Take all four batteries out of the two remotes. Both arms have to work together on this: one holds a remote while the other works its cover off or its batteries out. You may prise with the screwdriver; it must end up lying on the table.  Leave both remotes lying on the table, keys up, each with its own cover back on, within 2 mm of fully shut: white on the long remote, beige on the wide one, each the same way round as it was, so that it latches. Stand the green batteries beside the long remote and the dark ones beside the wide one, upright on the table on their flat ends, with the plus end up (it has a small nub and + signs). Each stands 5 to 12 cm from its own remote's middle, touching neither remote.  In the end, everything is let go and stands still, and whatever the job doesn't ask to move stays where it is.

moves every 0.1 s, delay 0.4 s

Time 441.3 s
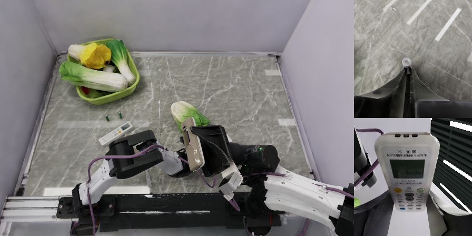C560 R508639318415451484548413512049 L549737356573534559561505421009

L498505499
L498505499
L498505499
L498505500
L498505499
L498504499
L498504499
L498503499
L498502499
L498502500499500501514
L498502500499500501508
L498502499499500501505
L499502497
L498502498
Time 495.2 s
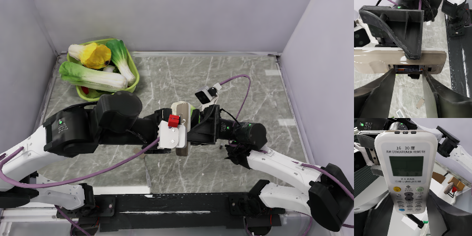C560 R501640322412454490453583532049 L503638320587545519500538408041

R500495502499502502490 L513509496498503501500
R500494502499502502490 L513509496498503501500
R500495502499502502490 L513509496498503501500
R500494502499502502490 L513509497498503501500
R500495502499502502490 L513509497498503501500
R500495502499502502490 L513509497498503501500
R500494502499502502490 L513509496498503501500
R500495502499502502490 L513509496498503501500
R500495502499502502490 L513509496498503501500
R500494502499502502490 L513509497498503501500
R500494502499502502490 L513509496498503501500
R500494502499502502490 L513509496498503501500
R500494502499502502490 L513509497498503501500
R500495502499502502490 L513509496499502501500
R500495502499502502490 L513509496499501501500
R500494502499502502490 L512509496500499500500
R500494502499502502490 L512509495501498499500
R500494502499502502490 L511509496501497499500
R500494503499503502490 L511509496501496498500
R500493504498503503490 L511508496501497499500
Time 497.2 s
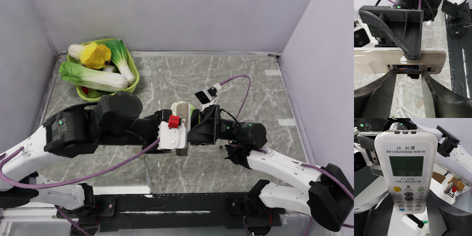C560 R501640321412454490453583532049 L503638320587545520501539408039

R500493504498503503490 L511508497500497499500
R500493505498503503490 L511508497499498500500
R500493505498503503490 L511509497499498499500
R500493504498503503490 L511508497
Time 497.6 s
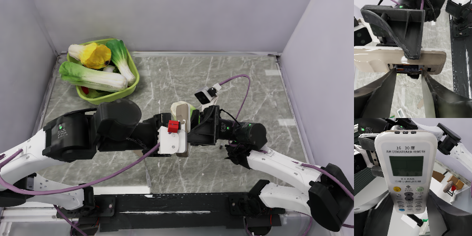C560 R501640321412455489454582532049 L503639319587542525505542409039

R500493504498503503490 L511508497
R500492505498503503490 L511509497
R500493505498503503490 L511508497
R500493505498503503490 L511509497497501501500
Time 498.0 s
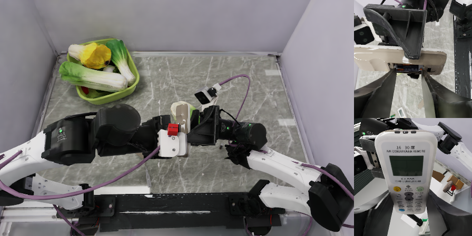C560 R501640321412455489454582532049 L503639319587541528509544411039

R500492504498503503490 L511509497497501501500
R500492505498503503490 L511509497497501501500
R500493505498503503490 L511508497497501501500
R500493504498503503490 L511509497497501501500
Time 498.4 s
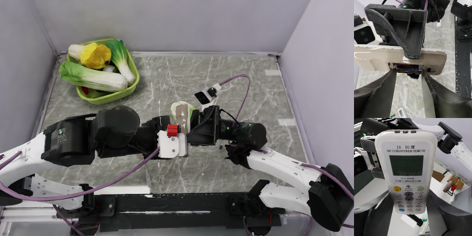C560 R501640321412455489454582532049 L503639319587540529510544411039

R500492504498503503490 L511508497497501501500
R500492505498503503490 L511508497497501501500
R500493505498503503490 L511508497497501501500
R500493505498503503490 L511508497497501501500
R500492505498503503490 L511509497498500501500
R500492505498503503490 L511508497
R500493504498503503490 L510508497499498500500
R500492505498503503490 L510508496500497499500
R500493504498503503490 L510509496500497499500
R500493504498503503490 L509509496500496499500
R500493504498503503490 L509509496500496499500
R500493505498503503490 L509508497500496498500
R500493505498503503490 L508508497499496498500
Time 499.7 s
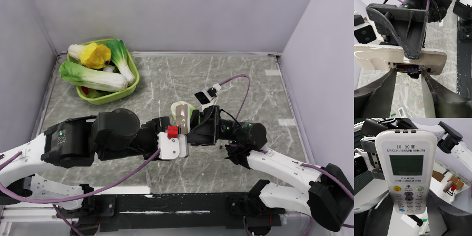C560 R501640321412455489454582532049 L503639319586539532512546412039

R500493504498503503490 L508508497499496498500
R500493504498503503490 L508508497499495499500
R500493505498503503490 L508508497499495499500
R500493504498503503490 L508508497499496499500
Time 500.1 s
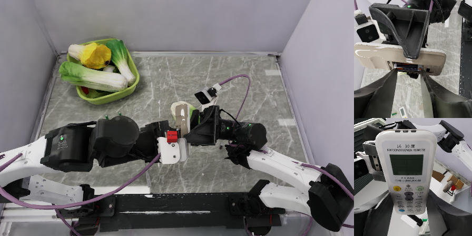C560 R501640321412455489454582532049 L503639318586536537517548414037

R500493505498503503490 L508508497499496498500
R500493504498503503490 L508509496498497499500
R500493503498503502490 L508509496
R500494503498502502490 L508510496
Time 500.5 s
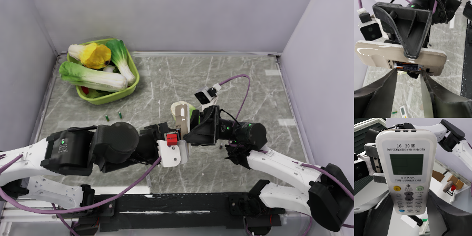C560 R501640321412455489454582532049 L502638318585534542521550416037

R500494502499502502490 L509510495497501500500
R500495501 L509511494497502501500
R500495500 L510511493497502501500
R501495500 L510511493496503502500
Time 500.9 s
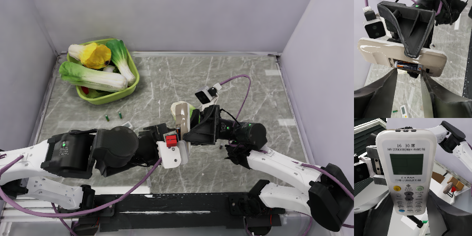C560 R501640322412454490453582532049 L502638319583531546526551418037

R501495499 L510512492496503502500
R500496499 L510512492496503502500
R500496499 L510512492496503502500
R500496499 L510512492496503502500
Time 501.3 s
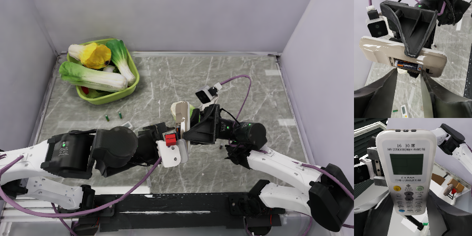C560 R501640322412453492454583532049 L502638319583530547528552419037

R501496498 L510512492496503502500
R501496498 L510512492496504502500
R500496498 L510512491496504502500
R500497498 L510512491496504502500
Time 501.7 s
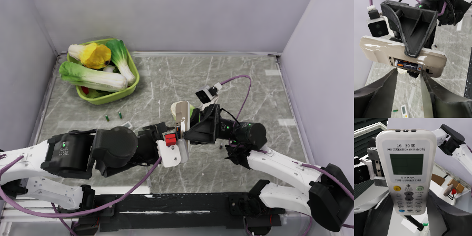C560 R501639323412453493453583532049 L502638320583530548528552419036

R501496498 L510512492496504502508
R501497498 L510512493496504502508
R501497498 L510512494496504502506
R500497499 L511513494496504503500
R500497499 L511513493495506503500
R500497499 L512513492494508504500
R500497499 L513514492493510505500
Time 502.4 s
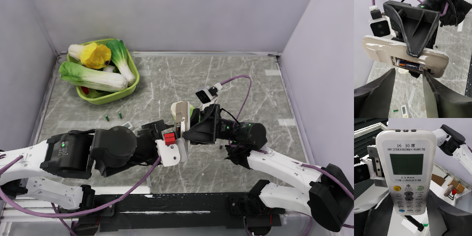C560 R501639322412453493453583532049 L501637320583529548529552419043

R500497499 L513514492492511506500
R500497498 L514514492492513507500
R500498498 L515515491492513507500
R500498497 L515516491492514508500
R500499497 L515516491492514508500
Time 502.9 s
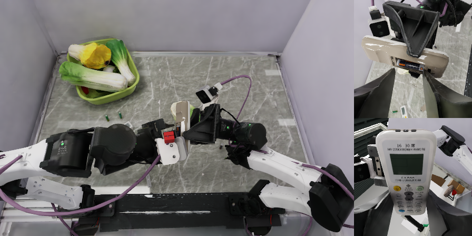C560 R501639323412453493453582532049 L501637320583529546528550418043

R500499497 L516517491492515508500
R500499497 L516517491492515508500
R500499497 L515517490493514508500
R500499497 L515516490493513508500
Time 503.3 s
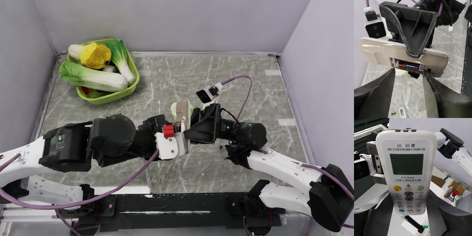C560 R501639323412452494453582532049 L502637321586533540522547415043

R500499497 L515517490494511507500
R500499497 L514517491494510507500
R500500498 L514517491495509506500
R500500498 L514517491495508506500
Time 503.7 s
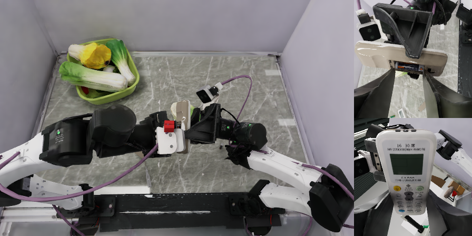C560 R501639323412452494453582532049 L502637321587537532514544411043

R499500498 L514517491495507506500
R499499498 L514517491495507506500
R500500498 L514517491495507506500
R500499498 L514517491495507505500
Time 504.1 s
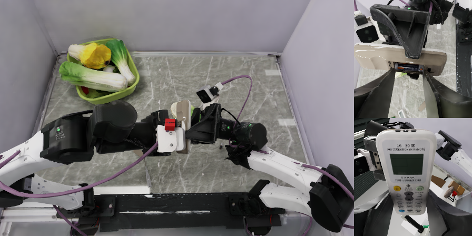C560 R502639323412452494453582532049 L503637321588538529511543411043

R499500498 L513517491495507505500
R499500498 L513517491495507505500
R499500498 L513517491495507505500
R500500498 L513517491495507505500
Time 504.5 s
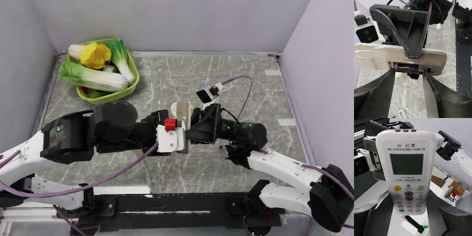C560 R502639323412452494453582532049 L503637321588538529510543410043

R500499498 L513517491495507505500
R500500498 L514517491495507505500
R499500498 L514517491495507505500
R499500498 L500500500500500500500
R500500498
R500499498
R500500498 L502502500
R500500498 L506506499
R500500498 L507506498
R500500498 L508506497
R500500498 L509508497
R499500498 L511509496
R500500498 L513511496
L512510497
L512510497
L512510498
L512510498
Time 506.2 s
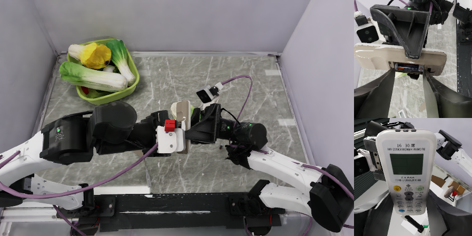C560 R502639323412452493453582532049 L503637321588538530511544411043

L512510498
L512510498
L512510498
L512510498
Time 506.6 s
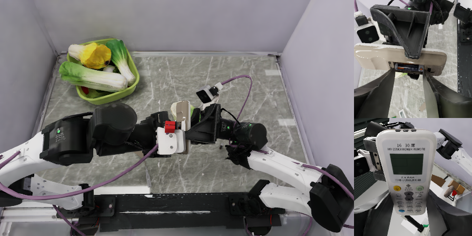C560 R502639322412452493453582532049 L503637320588537530512545411043

L512510498
L512510498
L512510498
L512510498
L512510498
L513510498498501501500
L515511499497502501500
L516511499497503502500
L516512499496504502500
L518512497496505502500
L519512497495506503500
L518512498495507503500
L518512497495507504500
L518512497495507504500
L518512497496506504500
L517512498496506503500
L517513498497505503500
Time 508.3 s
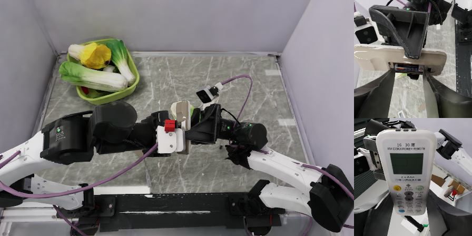C560 R502639322412452493453582532049 L503637320588538527509543410043

L517512498497504503500
L517512498498504503500
L517512498498504503500
L517512498498504503500
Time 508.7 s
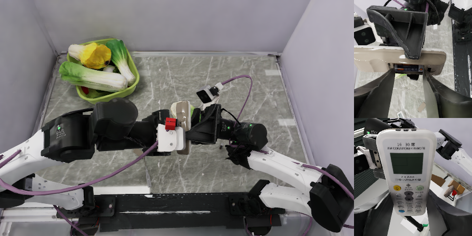C560 R502638322413452492452582533049 L503637320589539525507542409043

L517512498497504503500
L517512498497504503500
L516512498498504503500
L516512498498503503500
L516512498498503503500
L516512498498503503500
L516512499498503503500
L516512499497504503500
L516512499497504503500
L516512498497505503500
L516512498497505504500
L517512498497505504500
L516512498497505503500
L516513497497504503494
L516513496497504503494
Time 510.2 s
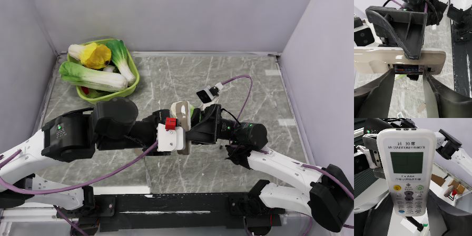C560 R502638322413452492452582533049 L503637320589539524506541409043

L516513495497504503495
L516513495498503502500
L515514495498503502500
L515514495498502502500
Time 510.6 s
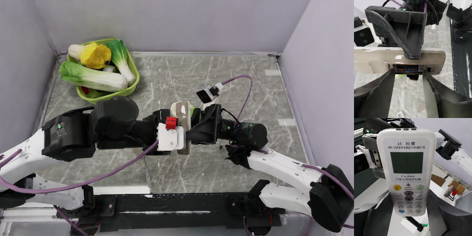C560 R502638322413452492452582533049 L504637320589540524506541409042

L515514495498502502500
L515514495498502502500
L515513496498502502500
R499499501 L515513496498503502500
R499499502 L515513496497503502500
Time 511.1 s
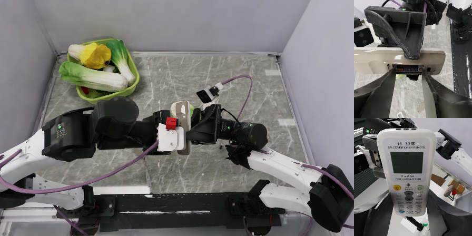C560 R502639322413452492452582533049 L504637320589540524506541409041

R499499502 L515513496497503502500
R499499501 L515513496497503502500
R499499501 L515513496497503502500
R498500502 L515513496497503502500
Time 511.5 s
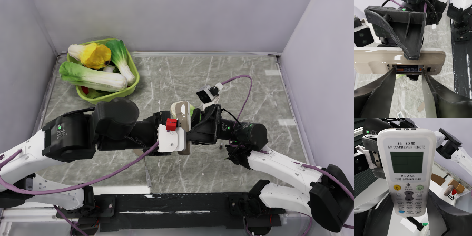C560 R502639322413452492452582533049 L504637320589540524506542409041

R499499502 L515513496497503502500
R499499501 L515513496497503502500
R499499501 L515513496497503502500
R499499502 L515513496497503502500
R499499502 L514513496498502502500
R498500501 L514513495498501501500
R499499501 L514513495499499501500
R499499502 L513514495500498500500
R499499502 L513513495500497500500
R499499503 L512513495501497499500
R499498503 L512513495500497500500
R499498503 L512513495500497500500
R498498504 L512513496
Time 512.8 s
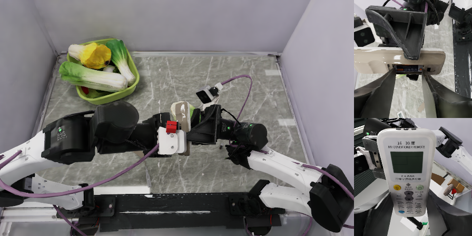C560 R502639321412453491453582533049 L504637319588538527509543410040

R498498504 L512513496499499501500
R498498504 L512513496
R499498504 L511513496
R499498504 L511512496497501502500
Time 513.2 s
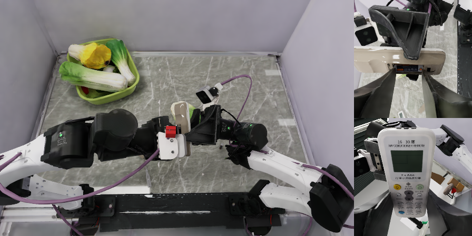C560 R502639321412453490453582533049 L503638319588535532514546412040

R498498504 L511512496497501502500
R499498504 L511512496497501502500
R498498504 L511512496497501502500
R498498504 L511512496497501502500
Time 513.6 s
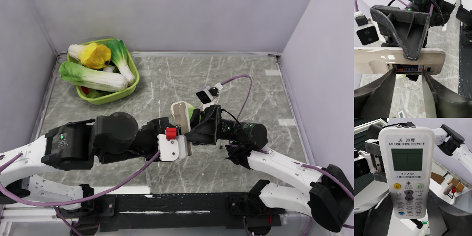C560 R502639321412453490453582533049 L504638319588535534515547413040

R498498504 L511512496497501502500
R499498504 L511513496497502502500
R498499504 L511513496497502502500
R498499504 L511513496497502502500
R498499504 L511513496497502502500
R499499504 L511513496497502502500
R499499504 L510513495497501502500
R498499504 L509512495498500502500
R498499504 L508512495498499501495
R498499504 L507512494499498500505
R498499504 L507512494
R498499504 L507512493499498501500
R499499504 L507512493
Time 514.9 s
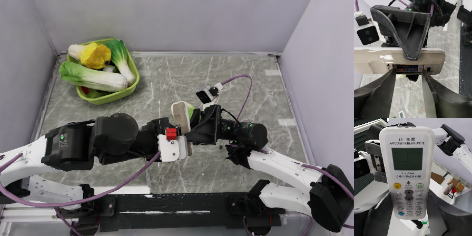C560 R502639321412453490452581533049 L504638319587534535516547413040

R499499504 L506511493
R499499505 L507512494497500501500
R499499505 L507512494496501501500
R499499505 L507512494496501502500
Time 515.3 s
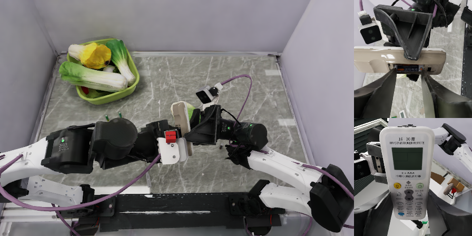C560 R502639321412453490452581533049 L503637319587532539520549415039

R499499504 L507512494496502502500
R499499504 L507512494496502502500
R499499504 L507512494496502502500
R499499504 L507512494496502502500
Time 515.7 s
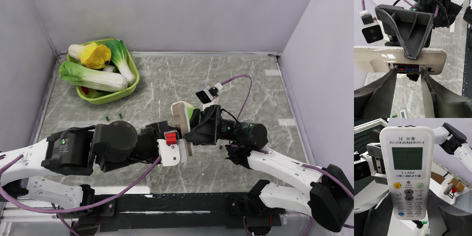C560 R502639321412453490452581533049 L503637319586531541522550416038

R499499504 L507512494496502502500
R499499504 L507512493496502502500
R499499504 L507512493496502502500
R499499504 L507512494496502502500
R499499504 L507512493496502502500
R499499504 L507512493496502502500
R499499504 L506512493496501502500
R499500504 L506512493497501502500
R499500504 L505512492497500501500
R499500504 L505512491498499501500
R499500504 L504511491
R499500504 L504511491497500501500
R499500504 L504511491497501501500
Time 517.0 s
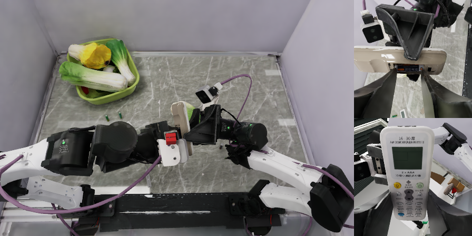C560 R502638321412453490452582533049 L503637319586530542523550417038

R500500504 L504511491497501501500
R500500503 L505511490497502501500
L505511490496503501500
L505512490496504502500
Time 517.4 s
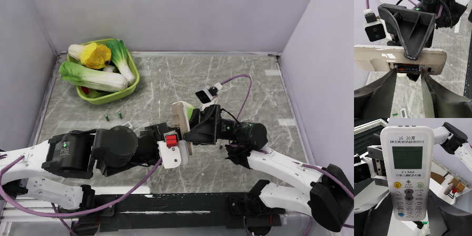C560 R501638321412453490452582533049 L503637319584529545526552418038

L505512489495504502500
L505512489495505502500
L505511489495505502500
L505511489496505502500
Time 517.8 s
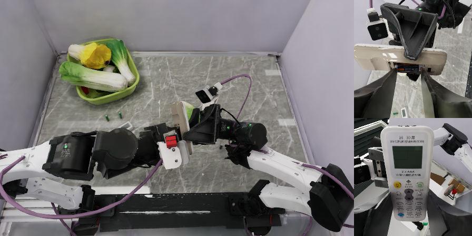C560 R501638322412453491452582533049 L503637319583527548529552420038

L505511489496505502500
L505511489496505502500
L505511489496505502500
L505511489496505502500
L505511489496505502500
L505511489496505503500
L505511489496504503500
L504511489496504502500
L504511488496503502500
L503510488497503502500
L502510488497503502500
L502510488497503502500
L502510488497504502500
